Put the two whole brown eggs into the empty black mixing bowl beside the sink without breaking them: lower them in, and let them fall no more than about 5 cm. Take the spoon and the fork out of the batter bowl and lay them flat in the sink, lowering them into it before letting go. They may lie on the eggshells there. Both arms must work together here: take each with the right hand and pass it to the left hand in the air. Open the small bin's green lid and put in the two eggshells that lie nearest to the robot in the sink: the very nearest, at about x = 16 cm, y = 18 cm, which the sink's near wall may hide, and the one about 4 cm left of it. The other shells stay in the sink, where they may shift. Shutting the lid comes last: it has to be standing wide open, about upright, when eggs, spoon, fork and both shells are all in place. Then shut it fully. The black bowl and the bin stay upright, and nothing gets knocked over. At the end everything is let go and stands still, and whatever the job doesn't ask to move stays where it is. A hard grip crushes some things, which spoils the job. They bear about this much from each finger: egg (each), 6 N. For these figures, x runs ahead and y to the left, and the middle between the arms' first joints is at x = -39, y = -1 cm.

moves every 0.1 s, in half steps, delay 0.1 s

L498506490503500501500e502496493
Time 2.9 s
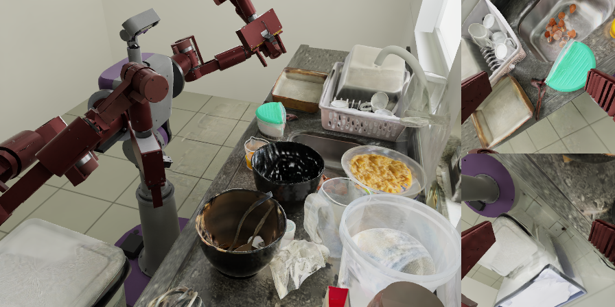C535 R454649423501600498537498407092e393610368 L547628597551584481422535448092e543625667

L490522463505498502500e507484472
L480546430513498506500e513472444
L469570411521496509500e515460420
L458592405526494507500e514452399
L452606411530490506500e507450386
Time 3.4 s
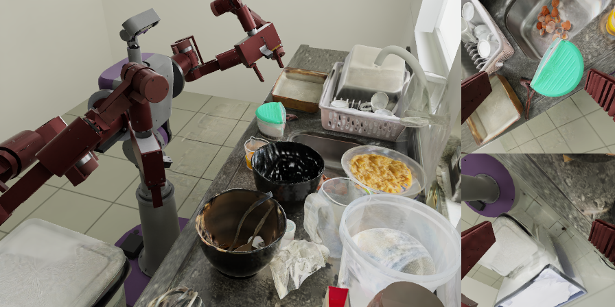C535 R454649423501600498537498407092e393610368 L542641582546589493422536449092e546619654

L447614428533488503500e500452379
L449614449533488496500e491456379
L457606469531486493500e486462388
L467588487526486490500e481470404
L478564498520490490500e482478428
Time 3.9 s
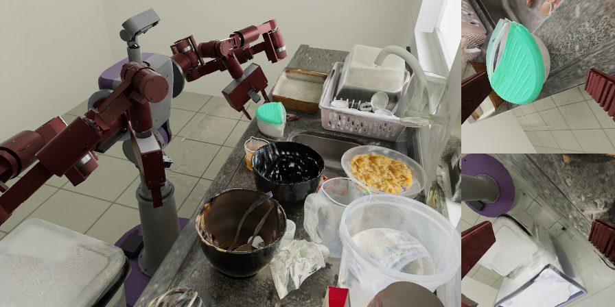C535 R454649423501600498537498407092e393610368 L530670568544586525429551451092e545609625

L487536500512496493500e488486457
L497512499e494494485
hold
hold
hold
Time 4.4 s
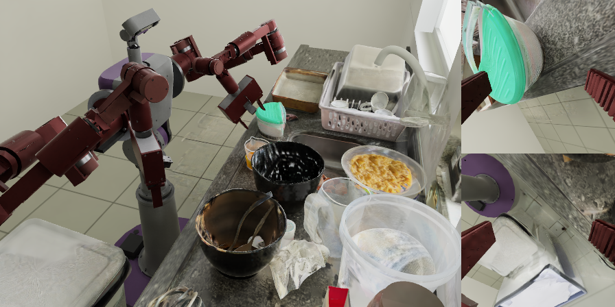C535 R454649423501600498537498407092e393610368 L527677568546582534433557453092e543607616

hold
L503504501498500501482
L505508502500500500482
L505512502500500500474
L505512502500500500478
L506512504500500500473
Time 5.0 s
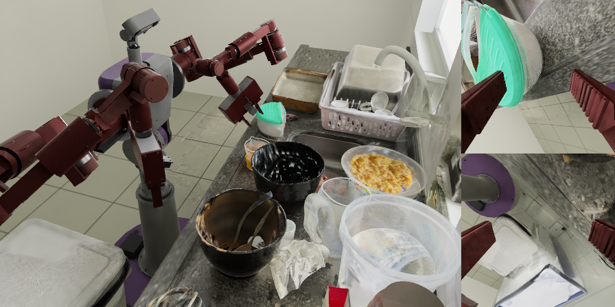C535 R454649423501600498537498407092e393610368 L528679568547582533433557453059e543607617

L506512504500500500478
L505512502500500500472e508522504
L505512502500500500477e510524503
L508514505500500500483
L511512507499500498489
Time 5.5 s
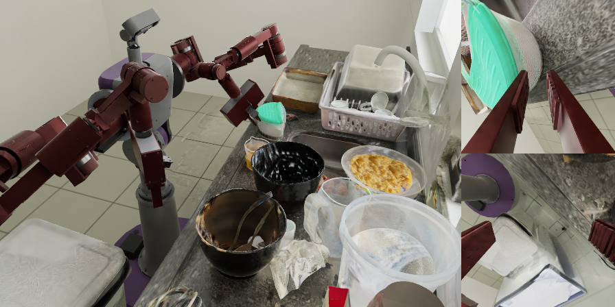C535 R454649423501600498537498407092e393610368 L529682569547582534433557454017e545611617

L512508508500500500494
L514506510
L511492507
L503478503
L502468499
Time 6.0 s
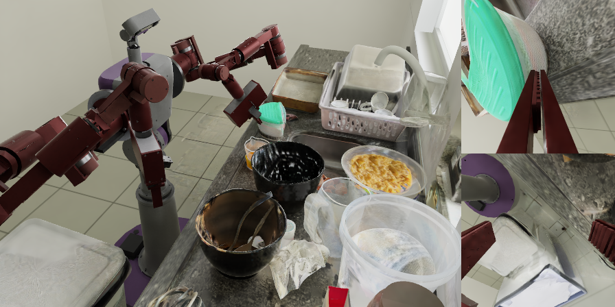C535 R454649423501600498537498407092e393610368 L532683571547582534432557454000e546613621

L504464499
L510458498
L515454499
L521452499
L530450500
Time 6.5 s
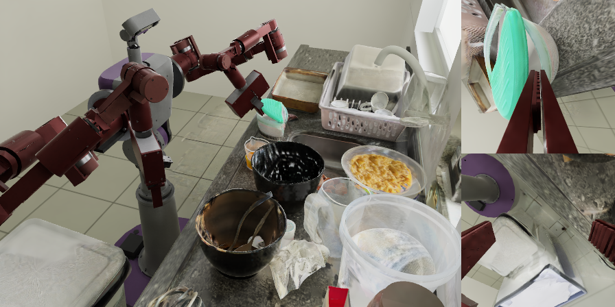C535 R454649423501600498537498407092e393610368 L534672571547582534432557454000e544608623

L538456499
L544462497
L538474499e491476521
L530484500e491476516
L527486498
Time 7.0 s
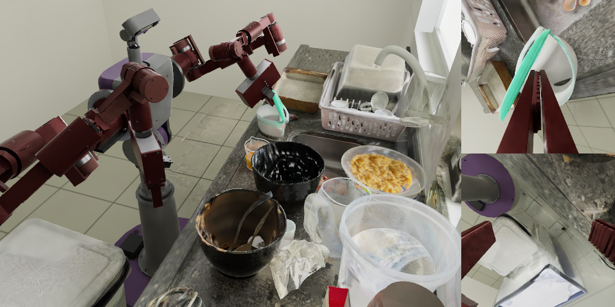C535 R454649423501600498537498407092e393610368 L544663571546582534432557454000e543603628

L525488499
L515494499
L516496498
L525496499
L525496499e495488510
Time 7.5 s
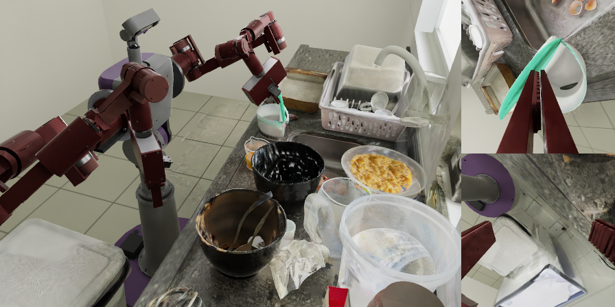C535 R454649423501600498537498407092e393610368 L549661571547582534432557454000e543602630

L525498499e495488510
L527496498
L507488495
L486478490
L472454476496496501514
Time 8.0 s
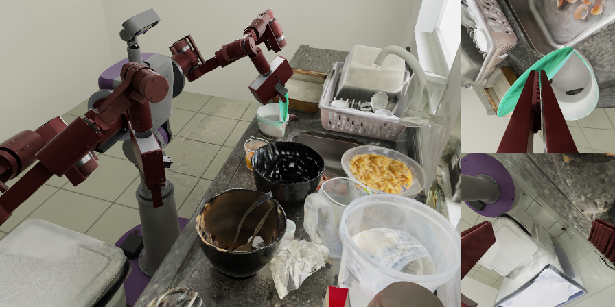C535 R454649423501600498537498407092e393610368 L554659570546582534432557454000e542600631

L463434465495494504506
L488438451492486512500
L516448441488476519500e474464459
L527456445486472520506e476468460
L531458450486472520506
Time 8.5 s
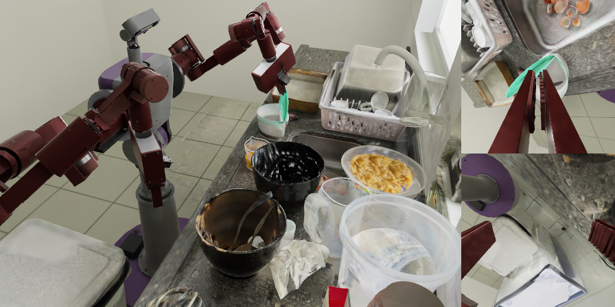C535 R454649423501600498537498407092e393610368 L552645558532589533434546440005e537592622

L535460461484474521540
L539464473484474521540
L542468482487472522519
L544470486487472522500e487494466
L544472486486474520500e485496459
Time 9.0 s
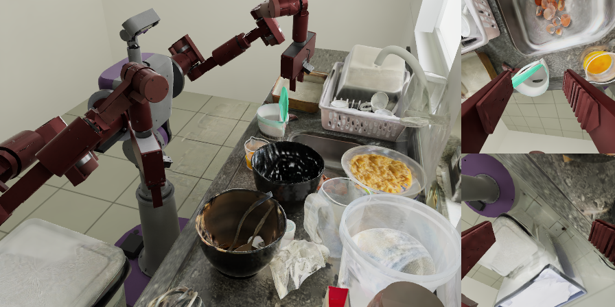C535 R454649423501600498537498407092e393610368 L562635550505597525445524420048e534591611

L544470486486472520500
L543470484486472520500
L545472483486472520500
L522486490492486512500
L502496493497494503500e479518448
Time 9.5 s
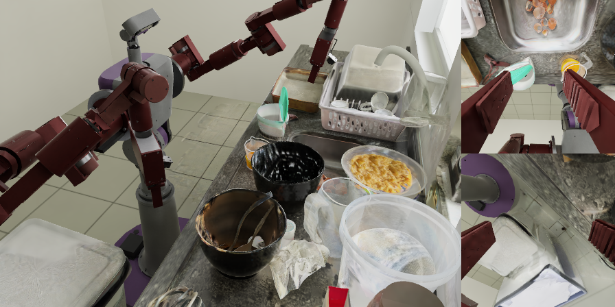C535 R454649423501600498537498407092e393610368 L573627547483598511463504407049e528595591

hold
hold
hold
hold
L503504497499500498500e500500500
L511516483500504494500e503500501
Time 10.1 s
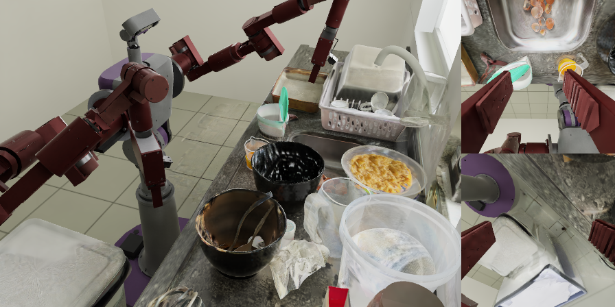C535 R454649423501600498537498407092e393610368 L573627546482598510465503407049e526597585

L520534469500506489500e503502503
L526554456501508487500e504504500
L530574448501512487500e503504497
L529596446501512487500e506504504
L524618449501512491500e511506511
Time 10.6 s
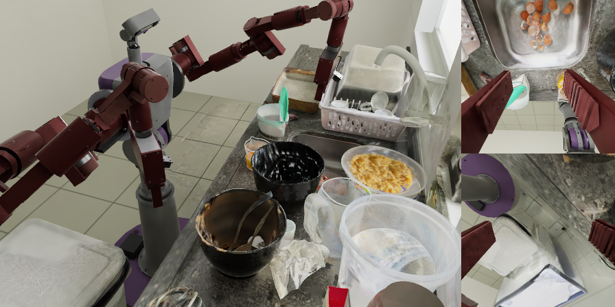C535 R454649423501600498537498407092e393610368 L580641535494599512458508410049e528598587

L514640456500510496500e512508508
L502660471502508499500e514508514
L491672493501504504500e514508516
L479680512500498506500e515506518
L470676533500494511500e515506518
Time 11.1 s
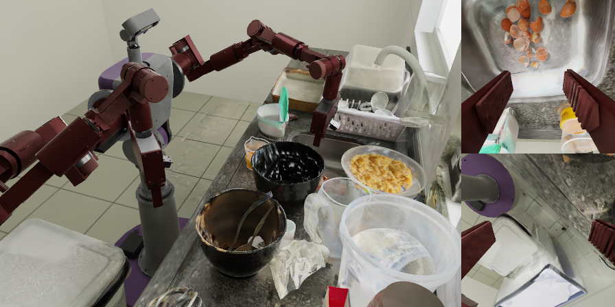C535 R454649423501600498537498407092e393610368 L580683527497599512452509413049e531600590

L460666547500490513500e514508516
L456646555500486511500e514508516
L454624560500486511500e512506515
L461598555499488509500e508506510
L469570542500490506500e507504506
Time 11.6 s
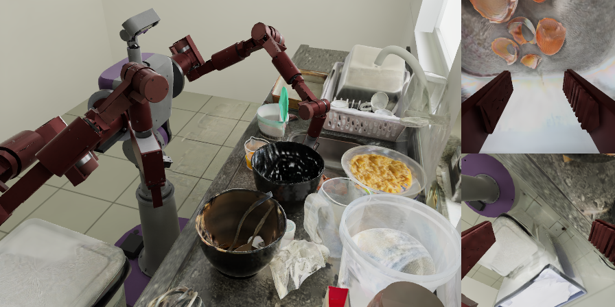C535 R454649423501600498537498407092e393610368 L569723540485598511460504408049e534602594

L482538526501492504500e503504503
L493514509e503502501
hold
hold
hold
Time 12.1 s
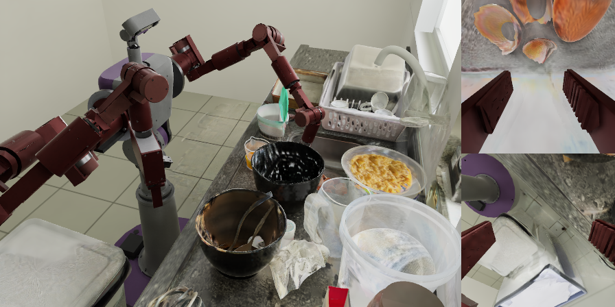C535 R454649423501600498537498407092e393610368 L565730545481598511464504407049e536603595

hold
L502508499
L502518499
L500516500e519524523
L500514500e523526528
L500516500
L499516498
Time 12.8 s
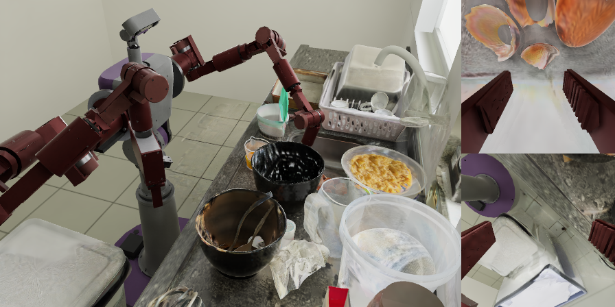C535 R454649423501600498537498407092e393610368 L565734545481598511465504407049e539608598

L499514498
L500510500e512518515
L500508500e513520519
L499510498
L501510497
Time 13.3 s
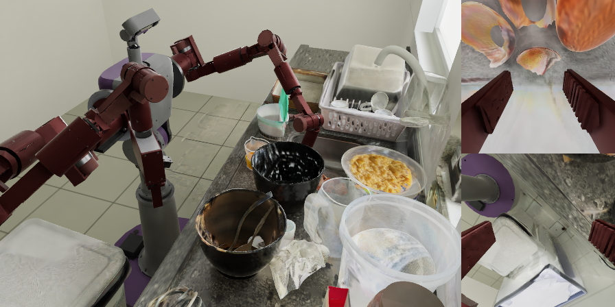C535 R454649423501600498537498407092e393610368 L565737544481598511465504407049e540611599

L502508499
L500508500
L499508498
L500506500
L502504499
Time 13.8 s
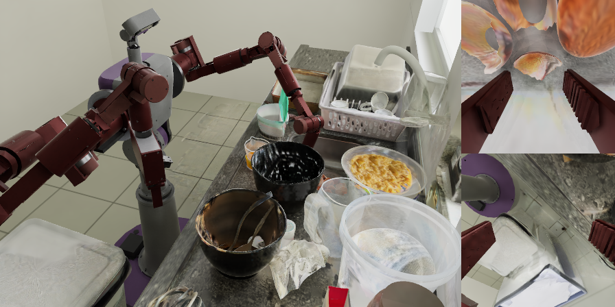C535 R454649423501600498537498407092e393610368 L566739544481598511465503406049e541613599

L504502499
L506502498
L504502499e505510507
L504502499e505510507
L504502499
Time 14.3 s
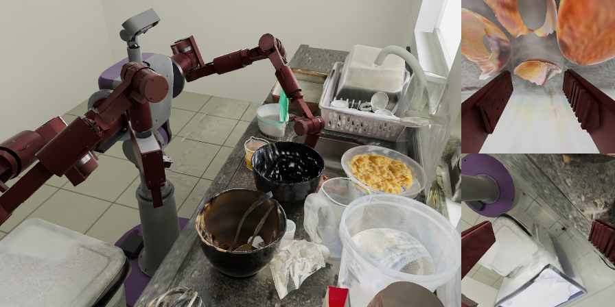C535 R454649423501600498537498407092e393610368 L567740544482598511464504407049e541615599

L504502499
L504502499
L504502499
L502502499
L504502499
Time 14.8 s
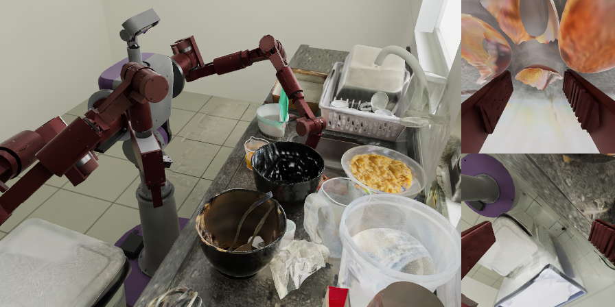C535 R454649423501600498537498407092e393610368 L568740544481598511465504406049e542616599

L503502497
hold
L500500500500502500495
L500500500500502500495
L500500500500500500493
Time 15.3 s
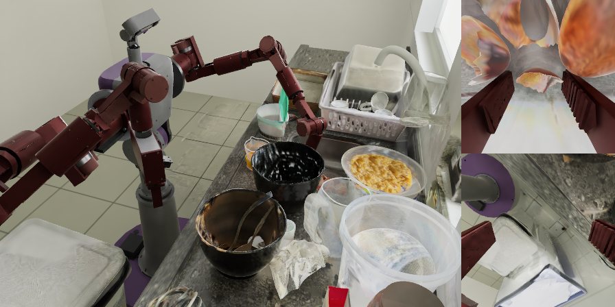C535 R454649423501600498537498407092e393610368 L568741543481598511465504406045e542617599

L500500500500500500493
L500500500500500500493
L500500500500500500493
L500500500500500500493
L500500500500500500495
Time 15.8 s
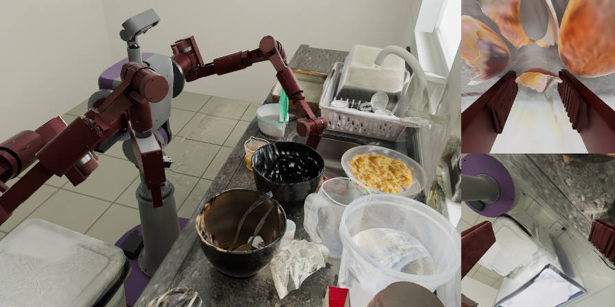C535 R454649423501600498537498407092e393610368 L568741543481598511465504406038e542617599

L500500500500500500495
L500500500500500500507
hold
hold
hold
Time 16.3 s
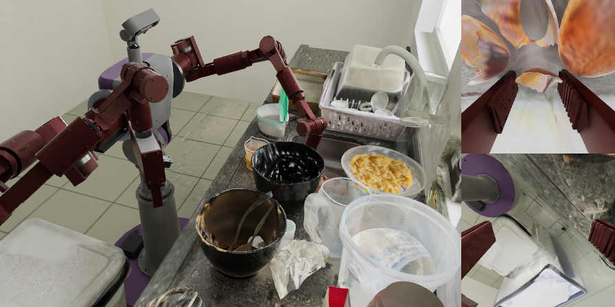C535 R454649423501600498537498407092e393610368 L568741543481598511465504406038e542616599

L502484499
L502470499
L502454499
L504440499
L505416492
L503400486
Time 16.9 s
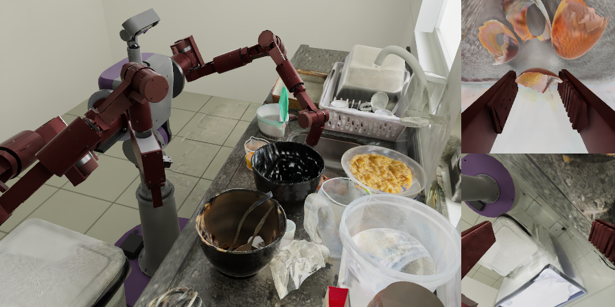C535 R454649423501600498537498407092e393610368 L569730543481598511464504407038e540611600

L503394484
L504392482
L503392484
L499396485499498498500e488468515
L482402498498492494500e486450537
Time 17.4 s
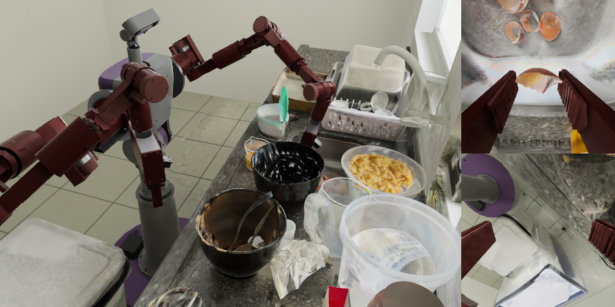C535 R454649423501600498537498407092e393610368 L569701539481598511465504407038e535598603

L465410509495488491500
L451416523493480488500
L438420529494474483500
L436420535493476481500
L437422538493478481500e440424586
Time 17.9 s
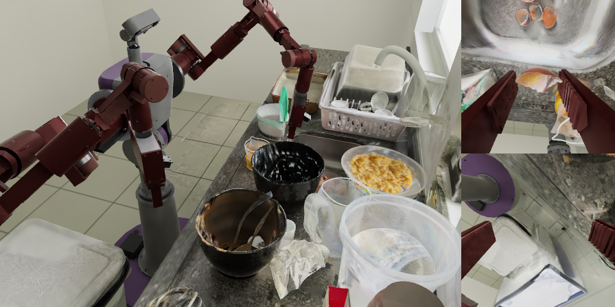C535 R454649423501600498537498407092e393610368 L557679543491599505483503402038e526579618

L449426551495482487500e450446589
L462430563495488493500
L473436576497494497500
L481440586
L484440589
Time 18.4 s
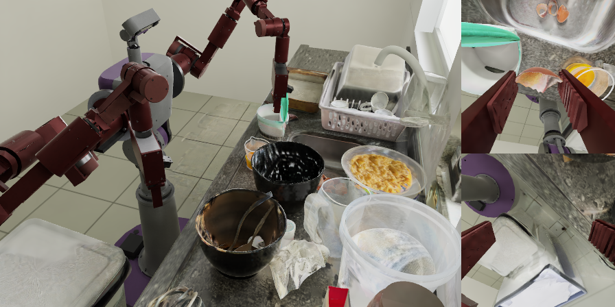C535 R454649423501600498537498407092e393610368 L545661560499600500495500400038e514566642

L486440588
L486442588
L486442588
L491466550
L498490511
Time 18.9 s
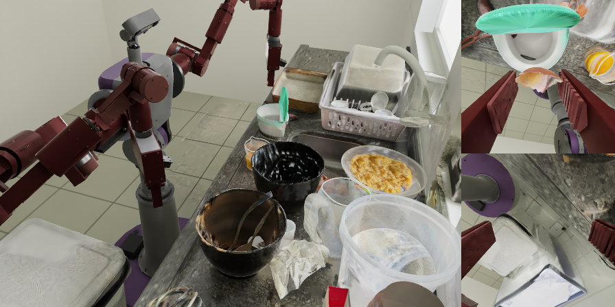C535 R454649423501600498537498407092e393610368 L542646583499600500495500400038e506566664

hold
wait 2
L505520502502500499500e511508500
L515572507504498499500e543534507
L521628509504496500500e577566516
L512662510e589592522
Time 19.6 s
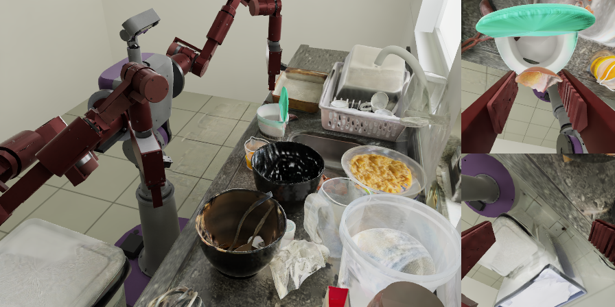C535 R454649423501600498537498407092e393610368 L544656585500600502496502400038e510571667

L494662507498498501500e583600527
L484634502e563590526
L483582500496500501500e538560516
L491534499e514524508
L498506501
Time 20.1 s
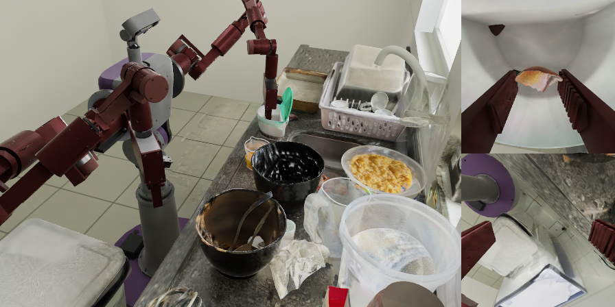C535 R454649423501600498537498407092e393610368 L542688586499600501498501400038e527591672

hold
hold
hold
L500506500500500500490
L500514500
L500518500
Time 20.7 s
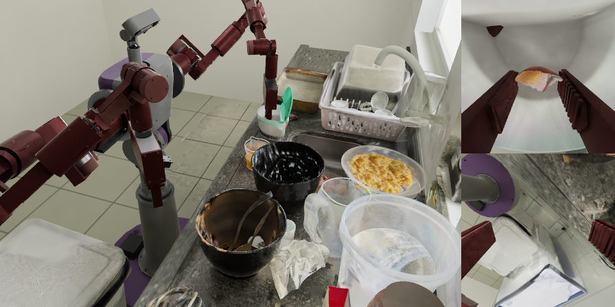C535 R454649423501600498537498407092e393610368 L542689586500600500498500400038e527592672

L500520500
L500522500
L498522501
L498514501501500502514
L498506501501500502509
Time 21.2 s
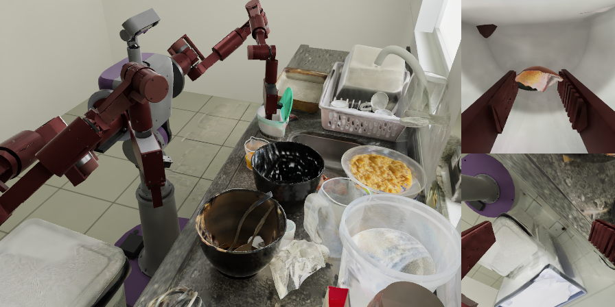C535 R454649423501600498537498407092e393610368 L542694586500600500498500400042e532601674

hold
hold
hold
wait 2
L500486500
L500472500
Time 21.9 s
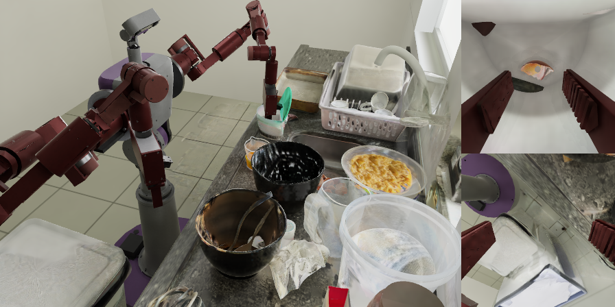C535 R454649423501600498537498407092e393610368 L542694586499600501498501400048e532601674

L500452500
L502436499
L501430497
L500430496e493490503
L505436468e505484474
